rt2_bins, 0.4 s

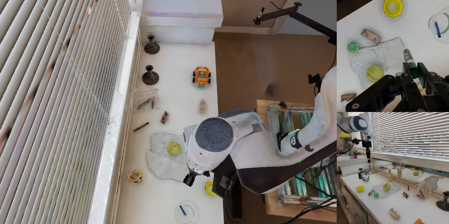R 507 209 260, 1 -1 -100, 44 90 0, 18. Camera 580 365 989, 4 -45 -89, -100 -9 0

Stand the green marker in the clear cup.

0 126 175 124 127 128 132 255
